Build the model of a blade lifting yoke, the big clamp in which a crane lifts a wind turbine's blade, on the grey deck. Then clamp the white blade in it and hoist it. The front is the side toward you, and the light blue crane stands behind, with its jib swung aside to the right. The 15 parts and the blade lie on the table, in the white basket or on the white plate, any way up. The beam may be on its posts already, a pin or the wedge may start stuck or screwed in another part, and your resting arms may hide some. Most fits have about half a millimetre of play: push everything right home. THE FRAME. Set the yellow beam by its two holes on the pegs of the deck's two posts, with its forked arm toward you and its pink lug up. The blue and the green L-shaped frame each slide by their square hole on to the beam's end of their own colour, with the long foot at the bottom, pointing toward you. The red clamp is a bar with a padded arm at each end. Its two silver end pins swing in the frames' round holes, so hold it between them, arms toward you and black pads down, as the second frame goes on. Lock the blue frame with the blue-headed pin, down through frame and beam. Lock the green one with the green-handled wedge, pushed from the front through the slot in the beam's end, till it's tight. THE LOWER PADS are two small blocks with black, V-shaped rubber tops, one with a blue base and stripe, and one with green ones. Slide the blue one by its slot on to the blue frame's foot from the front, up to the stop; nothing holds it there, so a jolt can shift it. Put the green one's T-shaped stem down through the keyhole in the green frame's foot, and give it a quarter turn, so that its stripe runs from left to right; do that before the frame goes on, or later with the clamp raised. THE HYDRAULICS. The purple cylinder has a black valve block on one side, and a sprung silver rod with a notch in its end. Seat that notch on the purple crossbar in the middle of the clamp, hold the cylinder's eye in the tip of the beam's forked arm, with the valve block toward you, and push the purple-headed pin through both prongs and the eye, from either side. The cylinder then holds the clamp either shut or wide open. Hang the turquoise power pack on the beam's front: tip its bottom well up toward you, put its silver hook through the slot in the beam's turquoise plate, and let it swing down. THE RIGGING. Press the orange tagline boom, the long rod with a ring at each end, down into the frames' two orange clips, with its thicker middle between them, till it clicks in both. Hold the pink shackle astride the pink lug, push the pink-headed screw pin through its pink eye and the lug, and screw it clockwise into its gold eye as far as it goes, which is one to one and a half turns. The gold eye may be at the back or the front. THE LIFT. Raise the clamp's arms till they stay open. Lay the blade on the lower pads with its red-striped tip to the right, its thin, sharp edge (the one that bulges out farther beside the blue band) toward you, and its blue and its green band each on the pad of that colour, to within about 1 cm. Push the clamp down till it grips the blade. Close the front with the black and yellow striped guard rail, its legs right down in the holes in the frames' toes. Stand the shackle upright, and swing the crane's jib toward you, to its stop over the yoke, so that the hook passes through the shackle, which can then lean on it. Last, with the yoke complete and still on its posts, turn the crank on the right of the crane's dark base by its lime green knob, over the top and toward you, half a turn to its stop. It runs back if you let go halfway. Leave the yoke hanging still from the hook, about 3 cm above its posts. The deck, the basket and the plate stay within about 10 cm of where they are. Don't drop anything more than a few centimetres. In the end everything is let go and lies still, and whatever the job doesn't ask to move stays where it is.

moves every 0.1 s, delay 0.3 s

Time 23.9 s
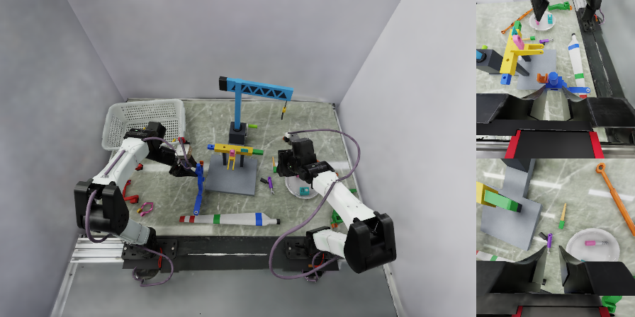C560 R550710359470574560595516527027 L472693345590542489489498401031

R443449488522479514500
R444452490521481513500
R446453493520483513500
R453456495519486513500
